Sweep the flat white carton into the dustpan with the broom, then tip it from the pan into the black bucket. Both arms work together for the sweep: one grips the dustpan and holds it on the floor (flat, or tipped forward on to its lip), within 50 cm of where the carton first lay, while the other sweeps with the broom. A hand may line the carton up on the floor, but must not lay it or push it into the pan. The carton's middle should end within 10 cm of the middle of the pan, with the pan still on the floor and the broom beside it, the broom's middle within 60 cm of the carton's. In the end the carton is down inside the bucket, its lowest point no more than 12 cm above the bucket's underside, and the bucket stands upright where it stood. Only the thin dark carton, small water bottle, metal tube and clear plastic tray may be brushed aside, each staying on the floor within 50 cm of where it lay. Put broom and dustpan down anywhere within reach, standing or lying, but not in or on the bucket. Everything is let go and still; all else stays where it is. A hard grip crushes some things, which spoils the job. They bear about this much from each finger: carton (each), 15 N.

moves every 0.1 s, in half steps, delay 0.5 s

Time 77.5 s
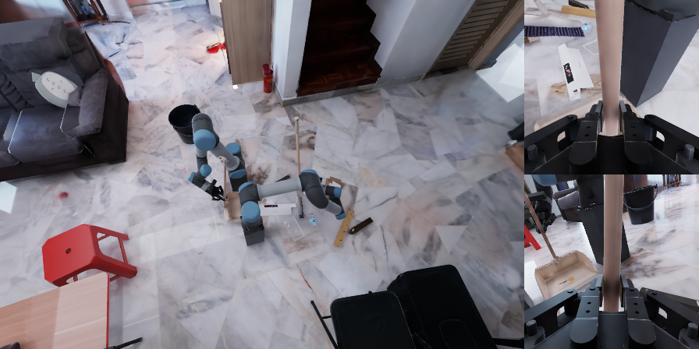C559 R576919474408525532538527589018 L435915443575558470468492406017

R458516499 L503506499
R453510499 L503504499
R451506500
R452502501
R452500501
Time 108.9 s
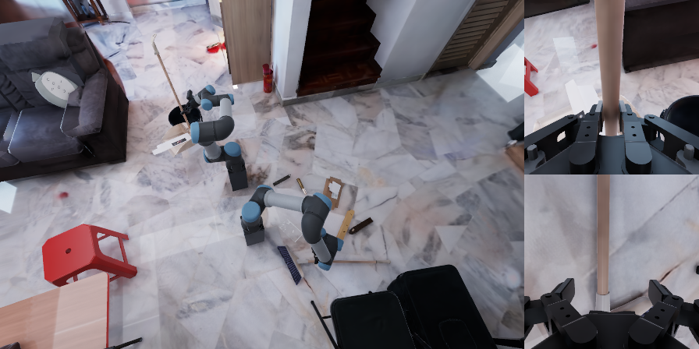C559 R600956344502593463501463407084 L353829581419556483489514598017

L516506534502512497490
L536514570505524496490
L563522613509538494490
L592528650510552492490
L622532678513564491490
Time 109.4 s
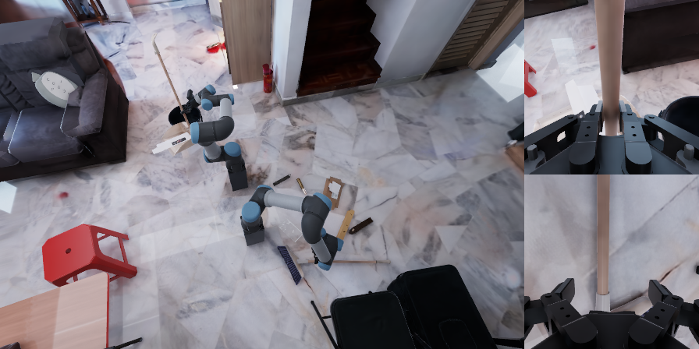C559 R600956344502593463501463407084 L353829581419556484489513599017

L650530694514574492490
L672528696516580493490
L686522686517582496490
L689516664515580498490
L680510637514574500490
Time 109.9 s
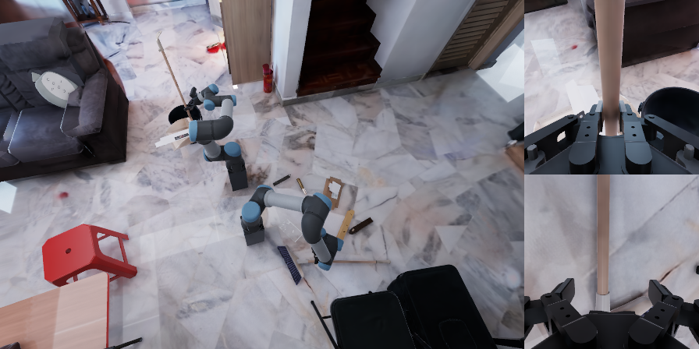C559 R600956344502593463501463407084 L361830596419558501507508599017

L659508608512564500490
L620506576509548501490
L580506546506532499490
L546508524503518499490
L524508510500510500490
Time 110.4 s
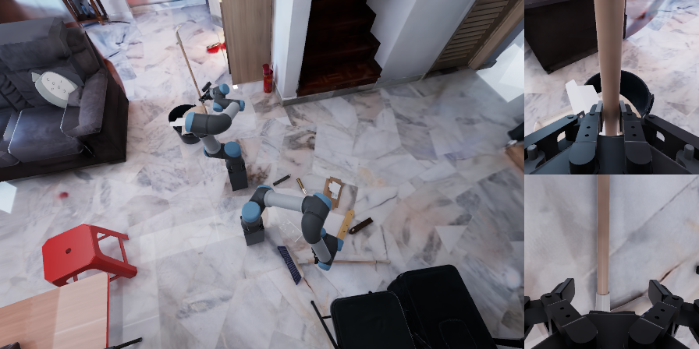C559 R600956344502593463501463407084 L387833625428558538547499589017

L511508505
L506508502
L503510499
L501508498
L501508498
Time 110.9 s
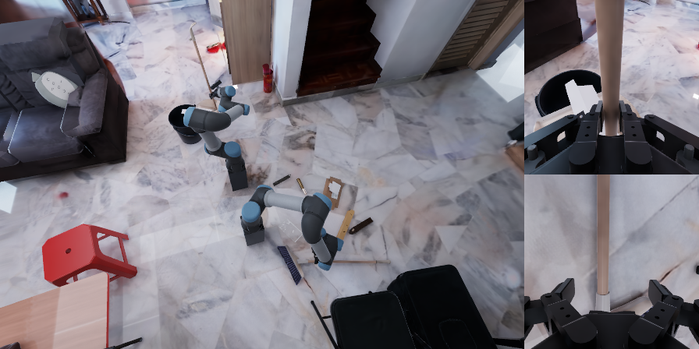C559 R600956344502593463501463407084 L401832634437556554563496577017

L500504500
hold
hold
hold
hold
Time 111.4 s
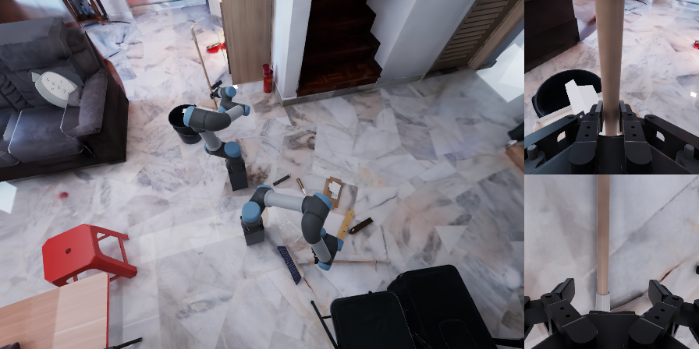C559 R600956344502593463501463407084 L402833634438556555564496577017

hold
L488494500500498496490
L477490499499498490490
L467486500500498486490
L460484500499500483490
L457482501498500480490
L454482502498500480490
L463484503499500483490
L462484504499500483490
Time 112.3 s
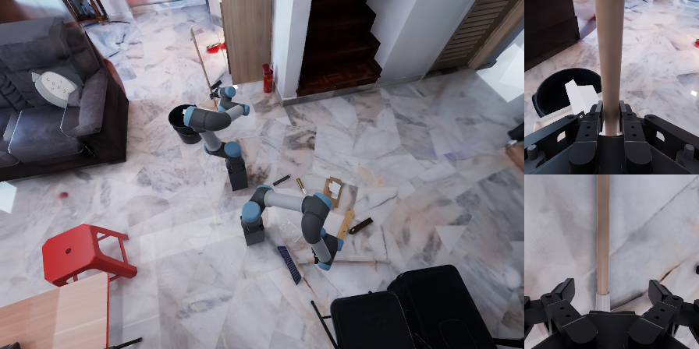C559 R600956344502593463501463407084 L401834634439557554564496577017

L462486504499500483490
L458486507497500482490
L456486506497500482490
L454484506497500482490
L454484506497500482490
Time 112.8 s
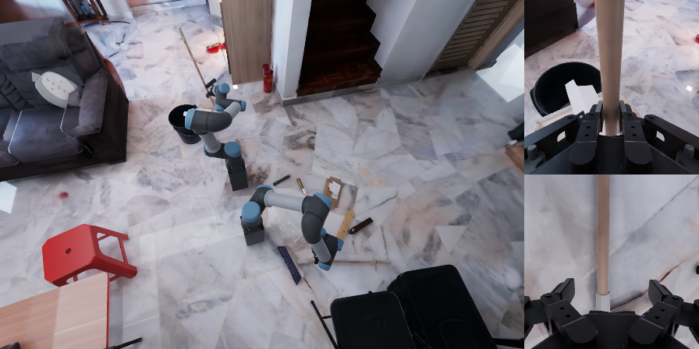C559 R600956344502593463501463407084 L395832634444564553563490577017

L458486507499500483490
L458484507499500483490
L458484507499500483490
L455482507499500483490
L455482507497500482490
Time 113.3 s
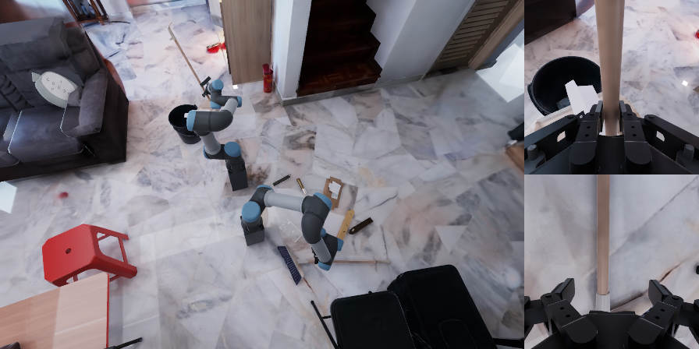C559 R600956344502593463501463407084 L388830635451570552562485577017

L454482506497500482490
L454482506497500482490
L455482507498502485490
L462484507499502487490
L465486506499500487490
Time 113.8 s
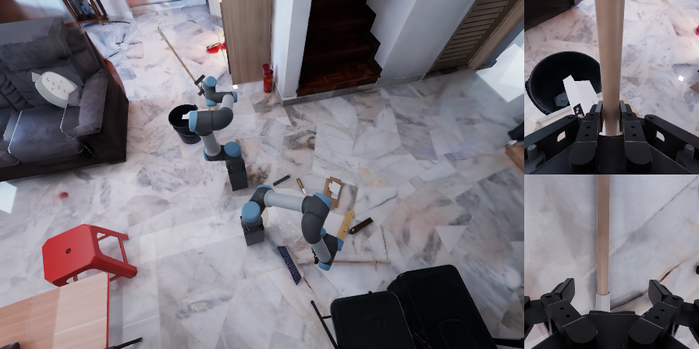C559 R600956344502593463501463407084 L381828636458574552560480578017

L468486506499500487490
L468488506500500488490
L471488505499500490490
L472488503499500490490
L473490505498500492490
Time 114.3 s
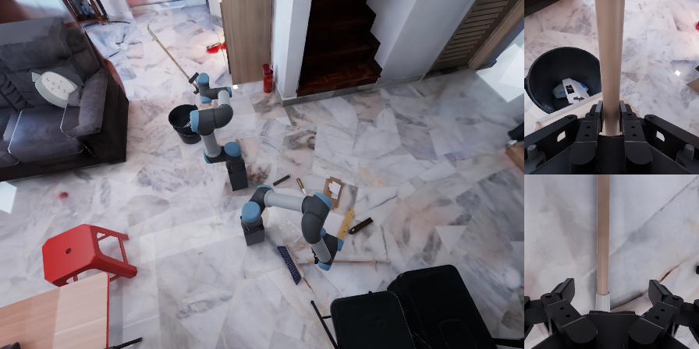C559 R600956344502593463501463407084 L375826637464578551558476578017

L476490504498500492490
L479492503500500493490
L482492503500500493490
L483492504500500493490
L485492502
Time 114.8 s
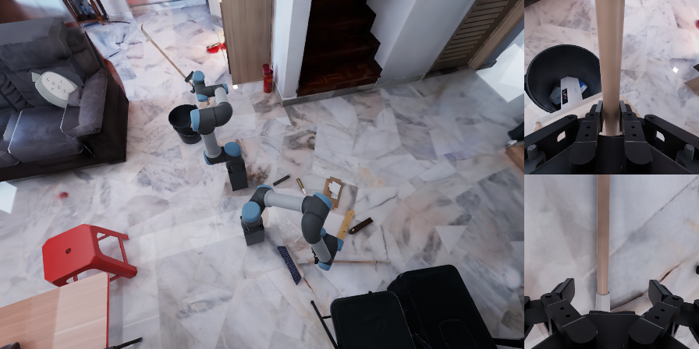C559 R600956344502593463501463407084 L371825637469581550557474578017

L486492503
L486494503
L489494502500500496490
L489494502
L491494504
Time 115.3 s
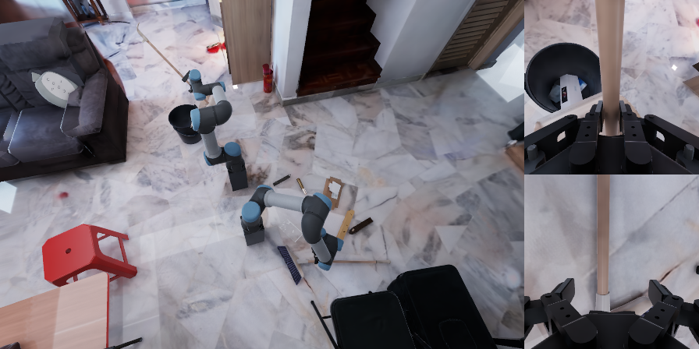C559 R600956344502593463501463407084 L368824638472582549556472578017

L491494504
L492494502499502497490
L492494502
L492494502
L492494502499500497490
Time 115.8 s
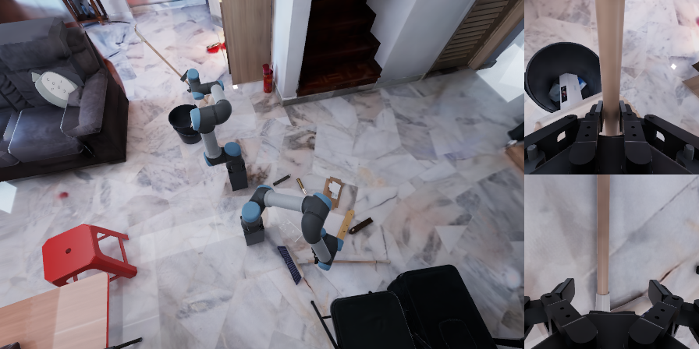C559 R600956344502593463501463407084 L366823638473583549555471578017

L492494502
L492494502500500496490
L492494502
L492496502
L494496501
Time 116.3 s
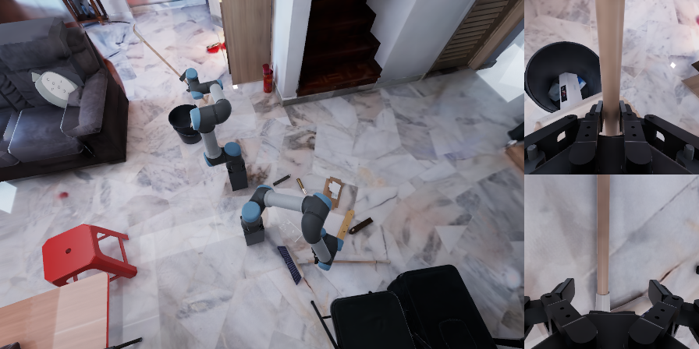C559 R600956344502593463501463407084 L365823638475583549555471578017

L496496502
L497496501
L499496502
hold
hold
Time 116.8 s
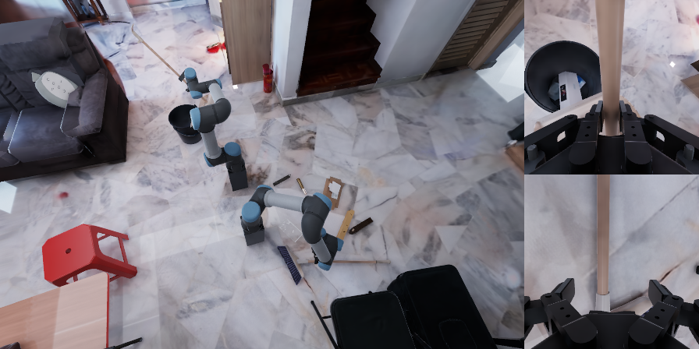C559 R600956344502593463501463407084 L364823638476584549554470578017

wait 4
L516500505504498500490
L553496517515494502490
L603492527532488501490
L646488531547484501490
L665484526554482496490
L649486516549486493490
L607488506536490495490
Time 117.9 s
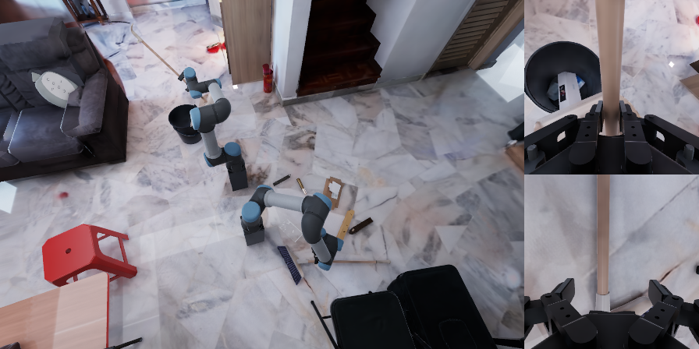C559 R600956344502593463501463407084 L365822639476583550554469578017

L567492499522494495490
L535496496513496499490
L517498496506498499490
L507500497
L504500498
